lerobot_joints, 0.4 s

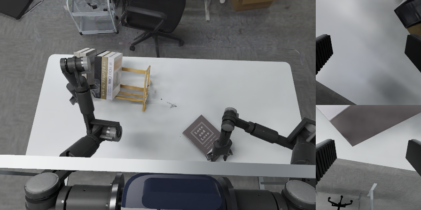R joints -45 57 18 -109 71 105 58, 185 -295 43, -36 -9 -93, 24 -97 0, 74. L joints -130 -105 89 -103 22 144 -32, 461 417 217, -4 3 -100, 65 -76 -5, 75. Camera 62 51 1269, 34 0 -94, 3 -100 1
{"right_j1.pos": -44.9, "right_j2.pos": 56.6, "right_j3.pos": 17.5, "right_j4.pos": -109.2, "right_j5.pos": 70.9, "right_j6.pos": 104.9, "right_j7.pos": 57.9, "right_grip.pos": 100, "left_j1.pos": -129.6, "left_j2.pos": -104.7, "left_j3.pos": 89.2, "left_j4.pos": -103.0, "left_j5.pos": 22.3, "left_j6.pos": 144.1, "left_j7.pos": -32.1, "left_grip.pos": 100}

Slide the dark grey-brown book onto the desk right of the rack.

{"right_j1.pos": -44.5, "right_j2.pos": 57.1, "right_j3.pos": 13.5, "right_j4.pos": -106.1, "right_j5.pos": 69.8, "right_j6.pos": 100.3, "right_j7.pos": 57.2, "right_grip.pos": 100, "left_j1.pos": -129.6, "left_j2.pos": -104.7, "left_j3.pos": 89.2, "left_j4.pos": -103.0, "left_j5.pos": 22.3, "left_j6.pos": 144.1, "left_j7.pos": -32.1, "left_grip.pos": 100}
